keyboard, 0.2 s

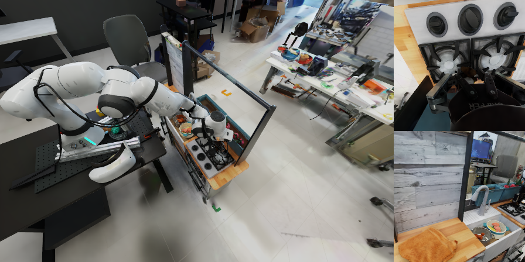R 132 840 477, 11 99 7, -46 -1 89, 56. Camera 995, -1 81 59, 100 1 0

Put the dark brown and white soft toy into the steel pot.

> a1 x41
